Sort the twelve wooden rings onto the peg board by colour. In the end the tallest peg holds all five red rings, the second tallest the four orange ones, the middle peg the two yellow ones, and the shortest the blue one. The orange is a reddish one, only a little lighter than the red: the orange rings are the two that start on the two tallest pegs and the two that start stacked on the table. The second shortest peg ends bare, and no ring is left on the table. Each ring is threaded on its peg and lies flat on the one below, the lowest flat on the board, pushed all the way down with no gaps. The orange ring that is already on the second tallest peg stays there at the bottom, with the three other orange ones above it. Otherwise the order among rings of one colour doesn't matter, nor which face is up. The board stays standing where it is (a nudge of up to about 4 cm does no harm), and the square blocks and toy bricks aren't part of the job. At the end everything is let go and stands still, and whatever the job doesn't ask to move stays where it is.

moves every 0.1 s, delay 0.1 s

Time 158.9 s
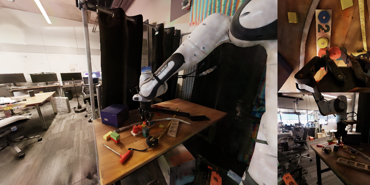C514 R506598401499600502562503421036e585474330

R473509509497492498490
R479510506497493498490
R487508504497494498490
R492505502497495498490
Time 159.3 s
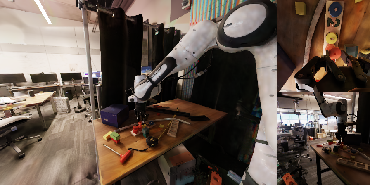C514 R500601403499600502565502424036e581477334

R494502500497496499490
R496500499498496499490
R496499499498496499490
R496499499498496499490
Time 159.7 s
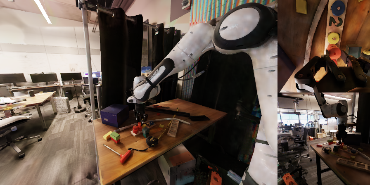C514 R500602404499600502565502424036e580478335

R496499499498497499490
R497500499498497499490
hold
hold
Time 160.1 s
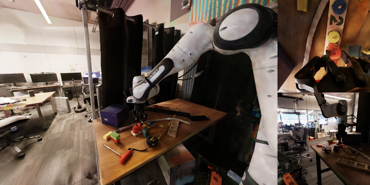C514 R499602403500600501568500426036e579478335

hold
hold
hold
hold
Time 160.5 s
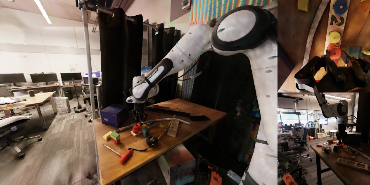C514 R499602404500600500568500427036e579479336

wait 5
R500500499
R500501499
hold
hold
R500502499
R500502499
R500502499
R500502499
R500503499
R500502499
R500502499
hold
R499501500
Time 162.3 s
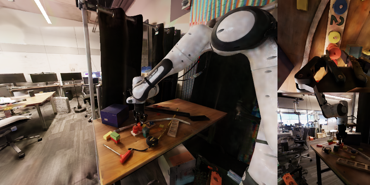C514 R499603403501600500568499427036e579479336

R499502500
R499502500
R499503500
R499504500
R499504500
R499504500
R499504500
R499504500
R499504500
R499503500
hold
R499498501
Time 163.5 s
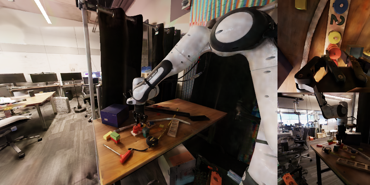C514 R499605403501600500568499427036e578479337

R499497501
R500497501
R500497501
R500497500
R500497500
R500497500
R500497500
R500497500
R501498500
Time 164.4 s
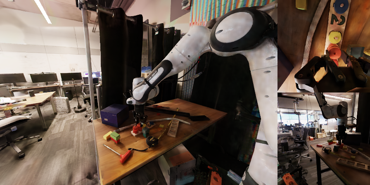C514 R498604403500600500568500426036e579479337

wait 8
R501503500
R501505500
R501505500
R501504500
R501504500
R500504500
R500504500
R500503500
R500503500
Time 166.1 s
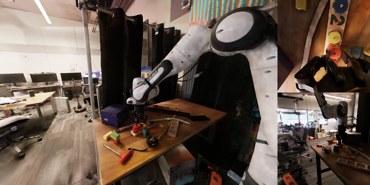C514 R499605403500600500568500426036e579479337

R499502501
hold
hold
hold
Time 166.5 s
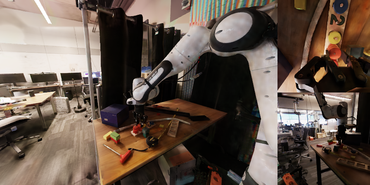C514 R499605403500600500568500426036e578479337

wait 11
R500500501500500500514
R500500501500500500514
R500500500500500500514
R500499500500500500508
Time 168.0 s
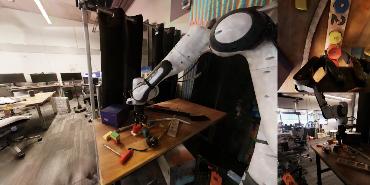C514 R498605403500600500568500426050e578479337

R502493501
R503486503
R513486515
R524486526
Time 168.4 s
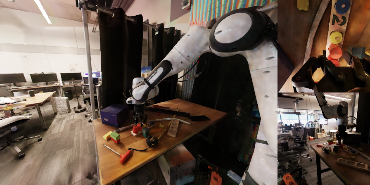C514 R498604405499600501567501426050e579479337

R538489539
R548492547
R552494552497498499500
R551496553497498499500
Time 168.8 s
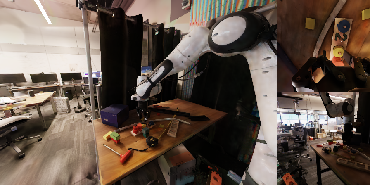C514 R509601420500600503566502425050e581480340

R547498552496498499500
R544500552496498500500
R542501552496498500500
R541501553496498501500
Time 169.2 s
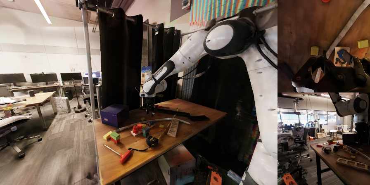C514 R525601438501600504566502425050e584482346

R540501552495498501500
R539501551495498501500
R534501547495498502500
R530502543495498502500
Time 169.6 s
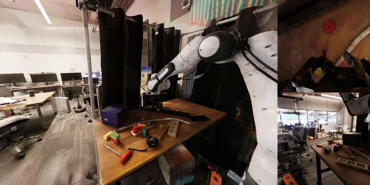C514 R539601455503600504566501425050e586486354

R522507534495498503500
R517511527495498503500
R508516515495498503500
R502517507495498503500
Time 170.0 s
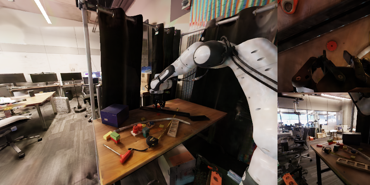C514 R547603466503600504566501425050e587491360

R498512500495498503500
R496506497495498503500
R496501496496499504500
R496499495496499504500
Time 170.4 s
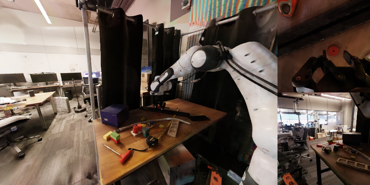C514 R547607467503600503567500425050e587494362

R497498495496499504500
R497498494496499503500
R499499495497499503500
R499499496498499502500
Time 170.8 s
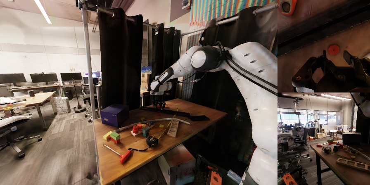C514 R547606467501600501567500426050e587494363

R499500497
R499500497
R498499498
hold
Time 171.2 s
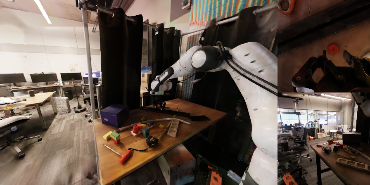C514 R546607466500600500567500426050e587494363

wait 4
R501506499
R500513497
R500519497
R500525496
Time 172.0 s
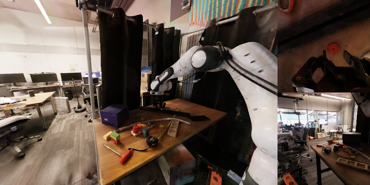C514 R546608465500600499568499426050e587494363

R500526498
R500524501
R499518503
R499513503
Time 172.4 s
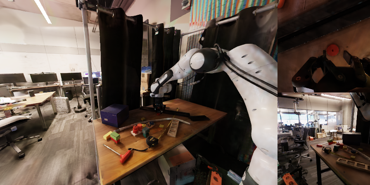C514 R547613464501600498568498426050e586496364

R499509503
R499507503
R499507503
R499507503
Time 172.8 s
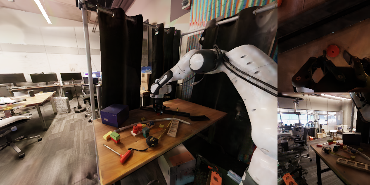C514 R546614465500600498568498426050e586497365

R500507502
R500505501
hold
hold
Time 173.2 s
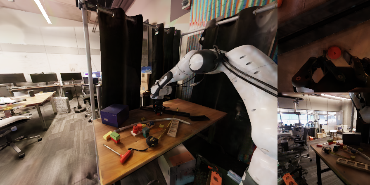C514 R546616465500600500568500426050e586497365

hold
hold
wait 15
R500499500500500500460
R500500500499500500460
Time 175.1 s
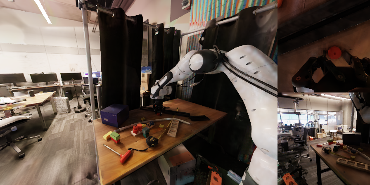C514 R546616465500600500567500426046e586497365

R500500500499500500460
R500500500499500500463
R500501499499500500464
R500501499499500500464
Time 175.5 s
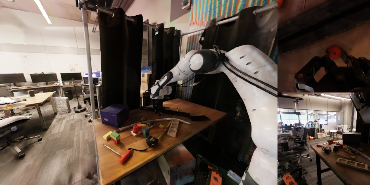C514 R546616465500600500567500426036e586497365

R500501499499500500464
R501501500
R500498499
R500496500
R500492500
R500489500
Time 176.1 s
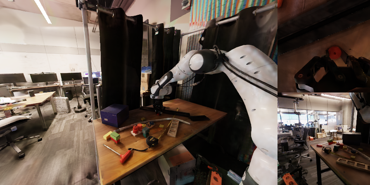C514 R546616465500600500567500426036e586497365

R500480499
R500470498
R492462488
R484457478
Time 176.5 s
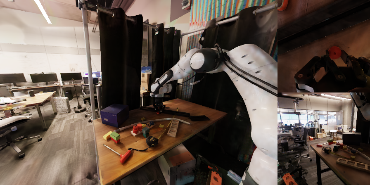C514 R546609465500600499567500426036e587494363

R471467461
R463479447
R459491437
R459497433
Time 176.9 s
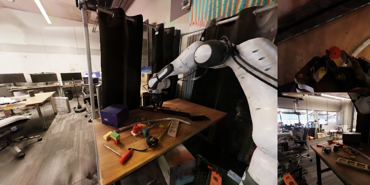C514 R535601455499600498567499426036e586489357

R460498434
R461497437
R462496439504500500490
R462495440504500500490
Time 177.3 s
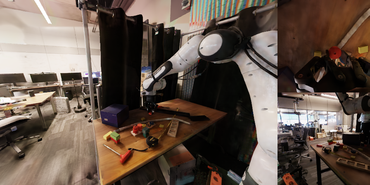C514 R520600436501600496568497427036e583484349

R462495441504500500490
R461495442503500501490
R462496444503500501490
R462497446503501502490
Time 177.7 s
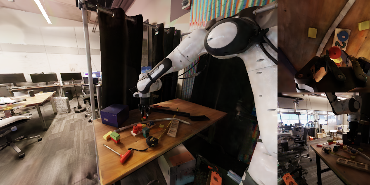C514 R507599418502600497568496427036e581481342

R466497452504501502490
R469497456504501502490
R475498464503501501490
R478499470503501502490
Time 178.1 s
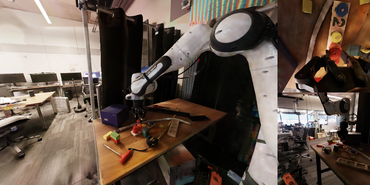C514 R495598403502600497568497427036e579479337

R484502478503500502490
R489505484503500502490
R495505492503500502490
R498505497503501502490
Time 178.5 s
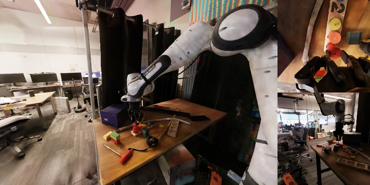C514 R491598397502600497568497427036e578479336

R499504500503501502490
R499504500503501502490
R499504500502500502490
R499504500
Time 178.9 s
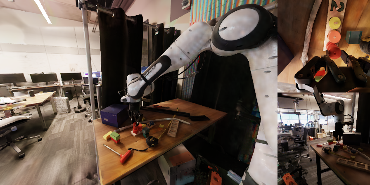C514 R491599396502600498568497427036e578479335

R499503500502500502490
R499503501502500502490
R499503501502500502490
R499503500
hold
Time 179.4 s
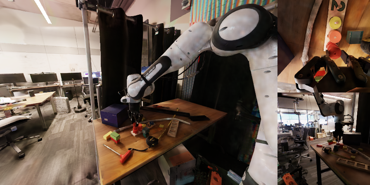C514 R491599396501600499568499427036e578479335

hold
R501499501
R501498501
R501498500
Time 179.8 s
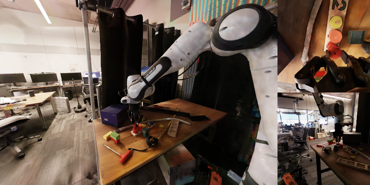C514 R491600397500600499568499427036e578479335

R501498500
hold
hold
hold
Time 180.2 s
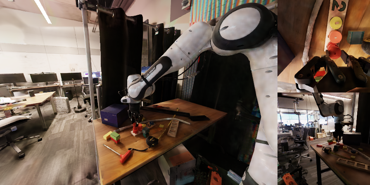C514 R491600396500600500568499427036e578479335

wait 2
R499501500
R499502500
R499502500
R499502500
R499502500
R499503500
R499503500
R499503500
R499503501
R498503501
R498503501
R498503501
R498502501
R498501501
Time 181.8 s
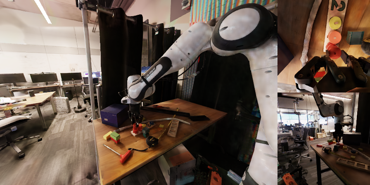C514 R491601396501600499568499427036e578479335

R498501501
R499502501
R499503501
R499503501
R499503501
R499503501
R499503501
R499503501
R499503501
R499503501
R499503501
R499500500
R499497499
R499497499
R499497499
R499497499
R500497500
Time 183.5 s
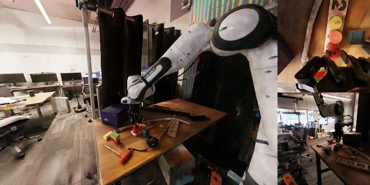C514 R491601396500600500568500427036e577479335

R500497500
R500497500
R500498500
hold
hold
R501500499
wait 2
R501501499
R501501499
R501501499
R501502499
R501502499
R501502499
R501503499
R501505499
R501505499
R501505499
R501505499
R501505499
R501504499
R501504499
R501504499
R501504499
R501501499
R502497499
R502497499
R502497499
R502497499
R502498499
R502498499
R502499499
R502499499
R502499499
R502499499
R502500499
hold
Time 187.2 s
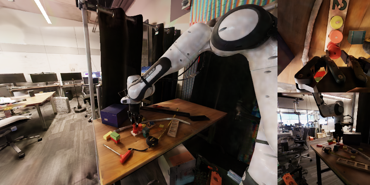C514 R491601396501600499568499426036e577479335

hold
hold
R499499501
R499500501
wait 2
R499501501
R499502501
R499503501
R499503501
R499503501
R498503501
R498503501
R498503501
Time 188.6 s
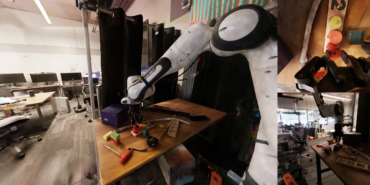C514 R491601396501600499568499426036e577479335

R498502501
R498501501
hold
hold
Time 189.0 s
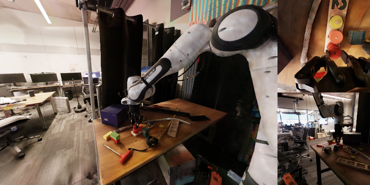C514 R491602396500600499568499426036e577479336

hold
R499502501
R500504501
R500504501
R500503501
hold
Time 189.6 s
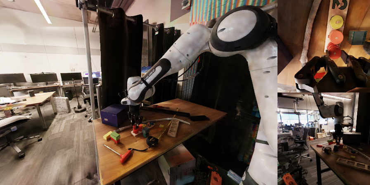C514 R491603396500600499568499427036e577480336

hold
hold
hold
R500500500500500500514
R500500500500500500514
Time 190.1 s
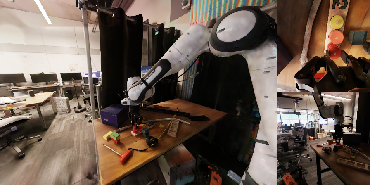C514 R491603396500600499568499427036e577480336

R500500500500500500514
R500499500500500500508
R500491500
R500483500
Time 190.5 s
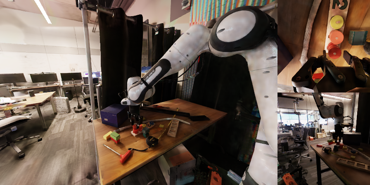C514 R490603396500600499568500427050e577479336

R502468502
R505454502
R513447504
R519445506
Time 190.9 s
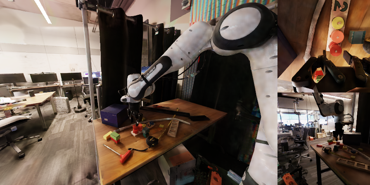C514 R490595398499600502567502426050e579478334

R521452506
R521459506497499499500
R518468503497498499500
R515474501496498499500
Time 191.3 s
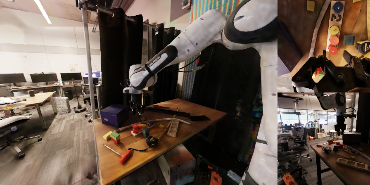C514 R495583403500600503566503425050e584475330

R510482498496497499500
R506487495496497500500
R504491494496497500500
R504493494496497500500
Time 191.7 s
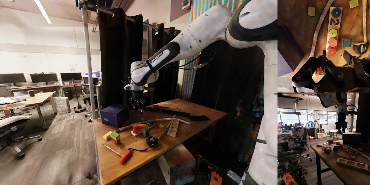C514 R497580404500600504566503425050e585474329

R504493493496497500500
R504493493496498500500
R503493495496498500500
R502494497
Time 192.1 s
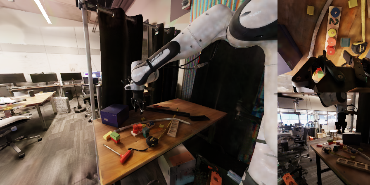C514 R498579402501600501567500426050e586474329

R501497499
hold
hold
R499502500
